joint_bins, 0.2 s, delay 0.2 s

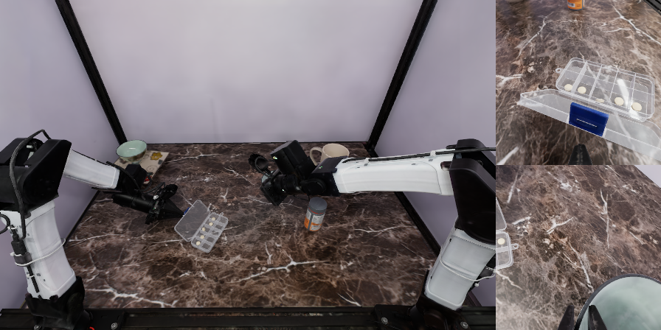R joints 54 100 67 -11 9 -6, 328 -50 134, 57 45 -69, 73 -66 17, 13. L joints -6 110 54 -26 62 80, 298 217 47, -4 -89 -46, -100 4 2, 0. Camera -176 -1 655, 76 0 -65, 0 -100 -1

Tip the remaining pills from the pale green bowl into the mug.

128 135 120 145 126 124 0 128 128 128 128 128 128 0
